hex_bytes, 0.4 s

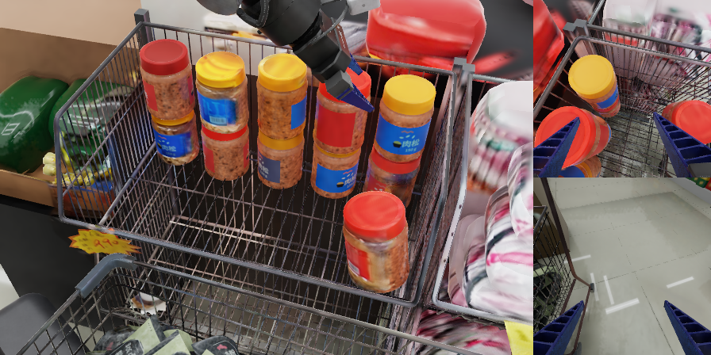R -308 567 -89, 67 56 -49, -58 -2 -81, 103. L 152 501 703, 72 69 3, 5 0 -100, 96. Camera 792, 0 71 71, 100 0 0

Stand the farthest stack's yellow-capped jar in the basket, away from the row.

80080080080080080000093F6129469407B36E6136
